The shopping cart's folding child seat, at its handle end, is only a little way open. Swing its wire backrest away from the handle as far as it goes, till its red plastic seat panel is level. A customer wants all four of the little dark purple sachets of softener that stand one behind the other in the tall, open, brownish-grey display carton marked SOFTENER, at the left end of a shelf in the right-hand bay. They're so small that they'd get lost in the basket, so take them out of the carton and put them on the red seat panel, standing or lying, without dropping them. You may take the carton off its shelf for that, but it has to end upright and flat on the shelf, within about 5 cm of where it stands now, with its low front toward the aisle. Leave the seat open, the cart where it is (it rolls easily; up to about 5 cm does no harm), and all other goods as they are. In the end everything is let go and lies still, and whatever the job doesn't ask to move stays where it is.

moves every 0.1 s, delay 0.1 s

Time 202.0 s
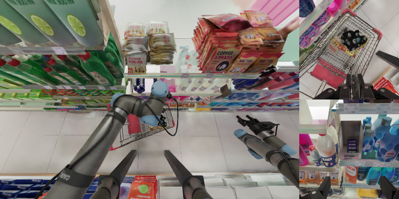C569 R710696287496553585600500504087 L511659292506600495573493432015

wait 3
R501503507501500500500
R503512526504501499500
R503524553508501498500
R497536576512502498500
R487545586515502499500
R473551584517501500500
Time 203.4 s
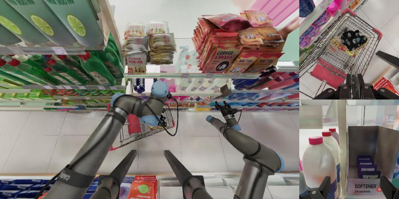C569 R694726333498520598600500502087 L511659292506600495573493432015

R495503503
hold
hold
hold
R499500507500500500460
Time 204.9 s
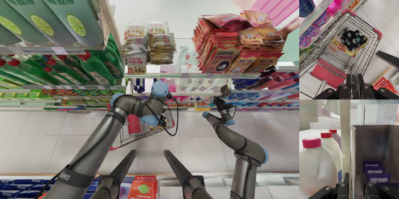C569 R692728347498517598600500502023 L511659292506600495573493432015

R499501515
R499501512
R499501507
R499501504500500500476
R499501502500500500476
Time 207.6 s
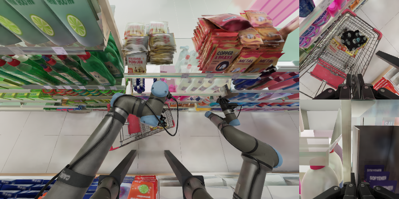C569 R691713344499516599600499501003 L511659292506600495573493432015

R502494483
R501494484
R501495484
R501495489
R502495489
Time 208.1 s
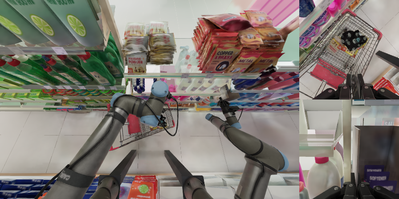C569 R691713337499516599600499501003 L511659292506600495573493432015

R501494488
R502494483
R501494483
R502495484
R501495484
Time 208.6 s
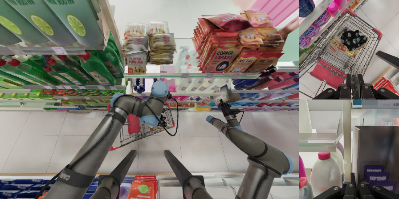C569 R691713330499516599600499501003 L511659292506600495573493432015

R502495489
R501495489
R501495488
R501495483
R502494483
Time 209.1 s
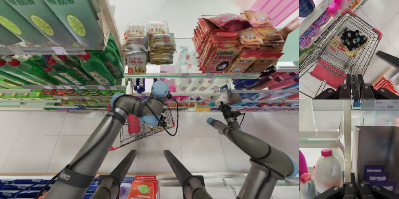C569 R691713324499516599600499501003 L511659292506600495573493432015

R502495484
R501495484
R501495489
R501494489
R502495488
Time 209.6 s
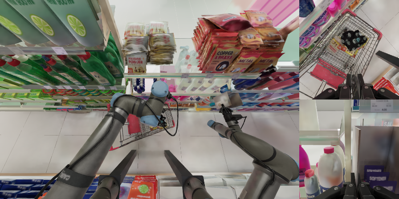C569 R691713318499516599600499501003 L511659292506600495573493432015

R501495483
R501495483
R501495483
R502495484
R502495489
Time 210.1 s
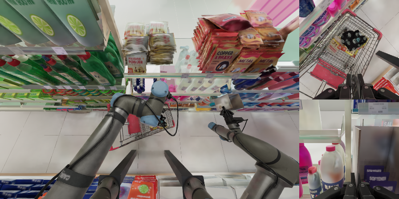C569 R691713311499516599600499501003 L511659292506600495573493432015

R500490488501502499497
R498486485501503499497
R495477472501505500497
R494472464501506500497
R493468458500508500497
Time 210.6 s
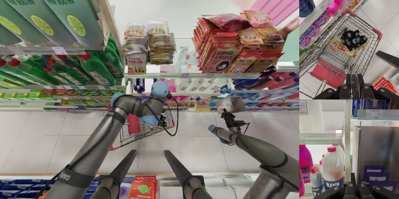C569 R689709302503515599600499497003 L511659292506600495573493432015

R494468459500508499497
R493468459500508499497
R493469458501507499497
R492469458501507499497
R493469458501507500497
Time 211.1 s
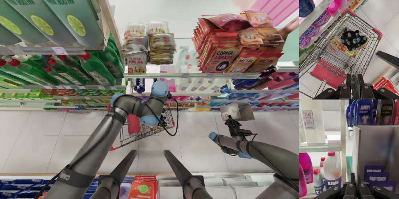C569 R685697284515516598599499485003 L511659292506600495573493432015

R496479474501505500497
R500489489
R501497500
R500498500
R500498500
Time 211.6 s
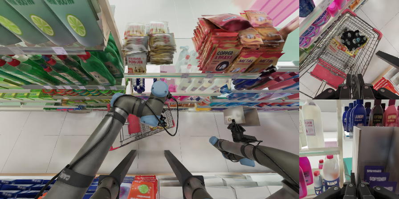C569 R684690275520515597598499480003 L511659292506600495573493432015

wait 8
R497501502
R488506508499499500497
R474512518499498500497
R459521527499496500497
R445526533499495500497
R432531535498494500497
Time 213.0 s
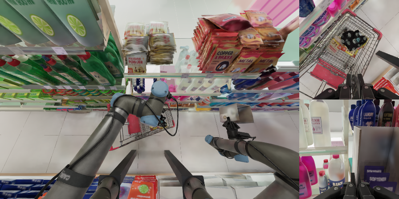C569 R674694282517515597599498483003 L511659292506600495573493432015

R420534536498493500497
R410536533498492500497
R402537527499491500497
R396537519498491500497
R393537510499491500497
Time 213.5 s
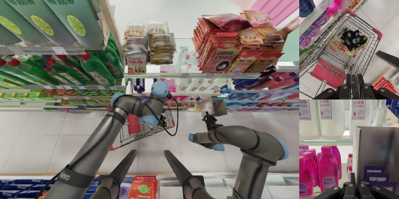C569 R636708297505517598600497495003 L511659292506600495573493432015

R393535501498491500497
R396532492499490500497
R401529483499490499497
R408526476500490499497
R417523470500491499497
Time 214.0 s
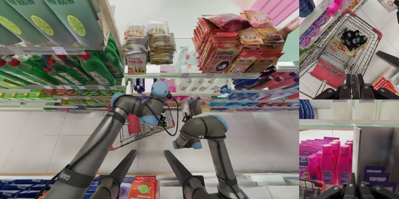C569 R589721296491517598599497510003 L511659292506600495573493432015

R427519467500491500497
R437516465500492500497
R448513466500492500497
R457511468500493499497
R467508472500494499497
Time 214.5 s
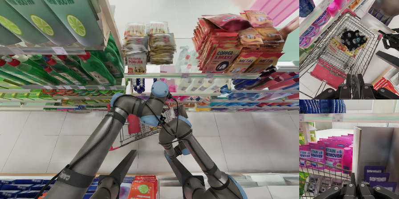C569 R559728282478516596597497523003 L511659292506600495573493432015

R474507476500495499497
R483505482500497500497
R490504488
R497502495
R500502498
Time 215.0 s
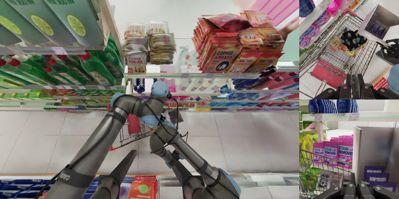C569 R549730273472516595596496529003 L511659292506600495573493432015

R501502499
R501502499
R501502499
R501502499
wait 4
R493495503500497500497
R485490505500494500497
R470480510500490500497
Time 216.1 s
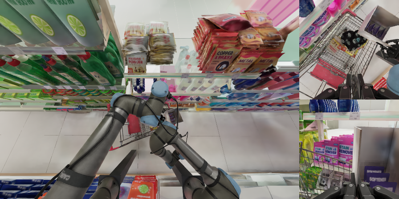C569 R548730273471517594595496530003 L511659292506600495573493432015

R461475512500488500497
R455470515501486500497
R456470514501486500497
R457470514501486500497
R457470514500486500497
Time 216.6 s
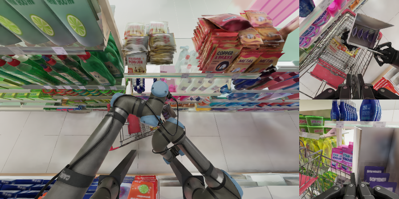C569 R530719279453517587587496548003 L511659292506600495573493432015

R456470515500486500497
R456470514500486500497
R456470514501486501497
R457470514501486501497
R464474512501489501497
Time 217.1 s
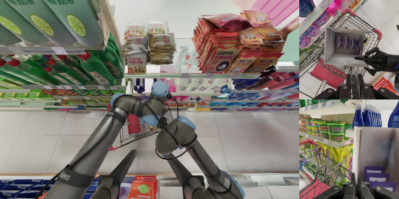C569 R511707285435517574575496566003 L511659292506600495573493432015

R472479510501492500497
R486488505501496500497
R493493503
R500498501
R500498501
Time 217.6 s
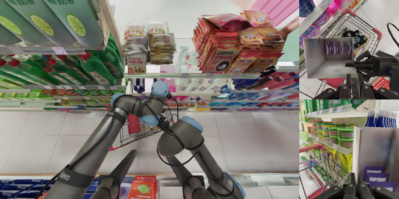C569 R502701287428517568568496573003 L511659292506600495573493432015

R500498501
R499498501
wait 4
L502513504
L507545513501500502500
L513585520502501503500
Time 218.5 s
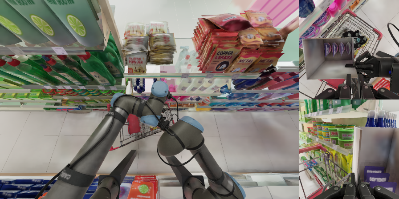C569 R502700288428516568568496573003 L512661293506600496573493432015

L516611520502501504500
L513609513502501503500
L508581505
L503540500
L501512499
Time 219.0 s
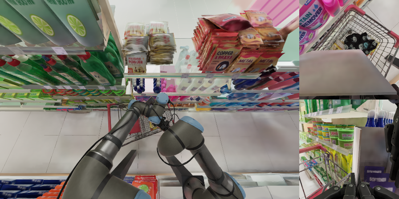C569 R502700288428516568568496573003 L517701299502600499572498431015

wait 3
L498503499
L497505499
L497511499
L498515500
L499518499
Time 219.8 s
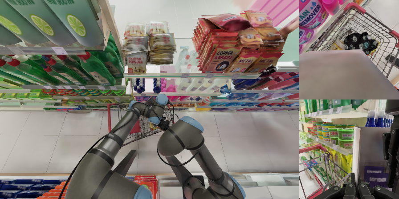C569 R502700288428516568568496573003 L517705299502600499572498431015

L500513500
L500509500
L500506500
L500503500500499500485
L500502500500499500485
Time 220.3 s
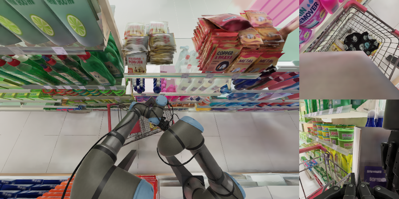C569 R502700288428516568568496573003 L517710299502600499572498431014

L500501500500500500486
L500500500500500500495
hold
hold
hold
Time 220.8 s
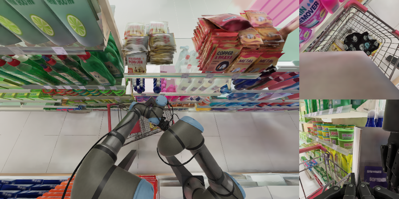C569 R502700288428516568568496573003 L517710299501600499573498431004

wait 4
L499488500
L499477500
L499456501
L499444503
L498434503
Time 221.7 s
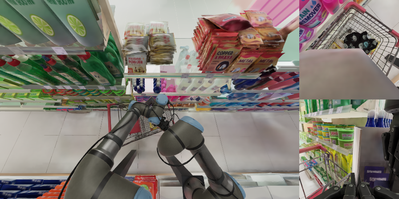C569 R502700288428516568568496573003 L516700298501600498572498431004

L497434502
L490436499500492500497
L485437497500485500497
L478441494500479501497
L476443491501479501497
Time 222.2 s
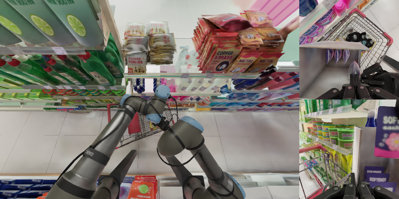C569 R502700288428516568568496573003 L513672298501600498580498440004

L469453483501478501497
L465461476501478500497
L461468471500478500497
L461469470500478500497
L461469470500478500497
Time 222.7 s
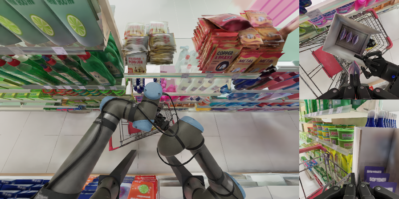C569 R502700288428516568568496573003 L498653288501600499595499470004

L461470470500478500497
L461469470500478501497
L461470470500478501497
L475480481501486501497
L489492492501494500497
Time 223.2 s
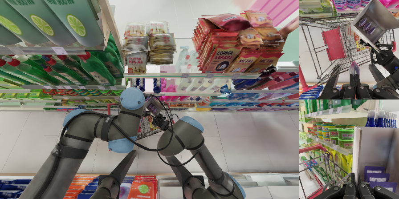C569 R502700288428516568568496573003 L481639275500600499600500503004

hold
hold
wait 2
L500504502
L498514506
L497530513500499500497
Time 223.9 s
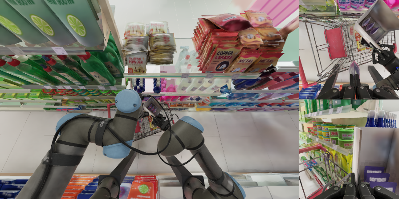C569 R502700288428516568568496573003 L480639274500600500600500505004

L494547520
L492562524499498500497
L488575524499497500497
L485586521499497500497
L483593516500497500497
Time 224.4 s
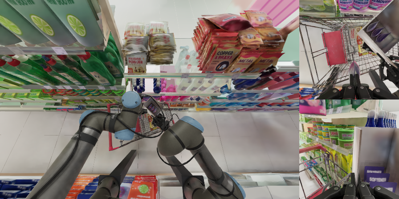C569 R502700288428516568568496573003 L476663283500600500600500508004

L481598510500497500497
L479601502500496500497
L477601494500496500497
L476597485499497500497
L477591477499497500497
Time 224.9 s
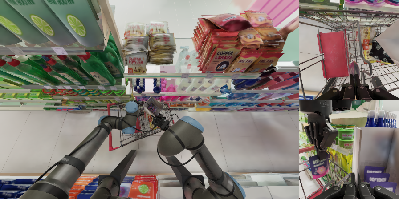C569 R502700288428516568568496573003 L468707285500600500599500513004

L478584471499497500497
L480575466500496500497
L481565465500497500497
L484555464
L486545467500498500497
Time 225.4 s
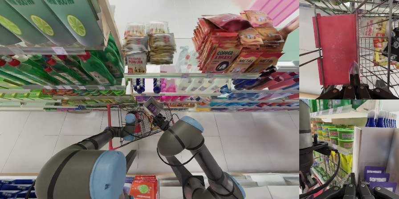C569 R502700288428516568568496573003 L458741272500600500598500518003

L490535471
L492524478
L496515486
L497506494
L499502498
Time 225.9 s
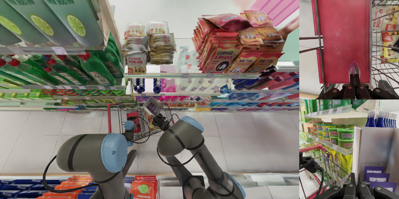C569 R502700288428516568568496573003 L455754262500600500598500519003

hold
hold
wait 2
L499506500500499500497
L499512499
L499516498499498500497
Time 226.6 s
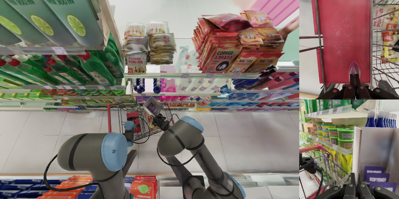C569 R502700288428516568568496573003 L455755261500600500598500520003

L500512498
L499508498
L500504498500500500521
L500503499500500500521
L500501499500500500521
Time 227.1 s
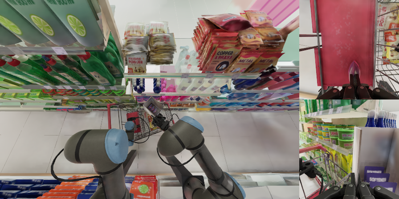C569 R502700288428516568568496573003 L454759261500600500598500521010

L500501499500500500508
hold
hold
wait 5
L500489500
L500477500
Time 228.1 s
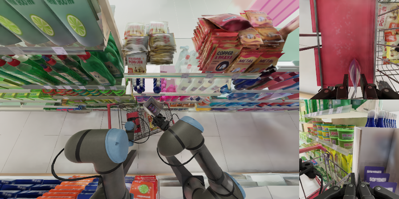C569 R502700288428516568568496573003 L454759261500600500598500521024

L500455501
L500443502
L500434502
L500435502
L500435501
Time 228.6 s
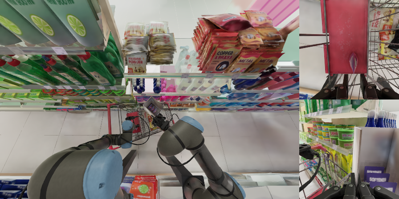C569 R502700288428516568568496573003 L454738260500600499598500521024

L500435501
L503435503
L506436506
L513444511500506500500
L517452515500513500500
